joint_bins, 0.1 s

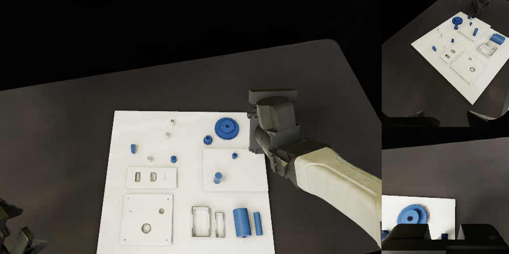R joints 5 101 56 -1 12 12, 422 -238 36, 69 -15 -71, -20 -98 1, 10. L joints 18 85 73 -66 45 71, 298 252 170, 38 -62 -69, -86 -52 0, 74. Camera 141 20 744, 44 -14 -89, -25 -97 3

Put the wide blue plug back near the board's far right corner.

128 128 128 128 128 128 0 128 128 128 128 128 128 255
